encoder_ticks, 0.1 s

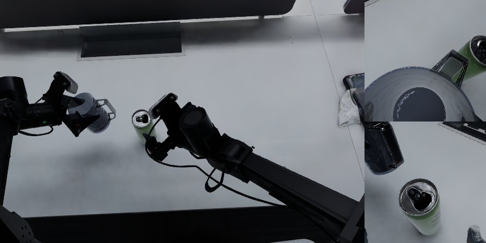R joints 47 99 73 -4 -2 5, 363 77 182, 55 64 -54, 70 -70 -12, 87. L joints 13 104 89 -53 49 48, 427 270 171, 39 -68 -62, -74 -64 23, 75. Camera 67 21 864, 40 -1 -91, -6 -100 -2
2588,3179,2875,2006,2024,2102,87,2192,3231,3055,1447,2607,2598,75

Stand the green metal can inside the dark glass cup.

2599,3210,2921,1955,2065,2042,87,2186,3232,3016,1484,2582,2662,34
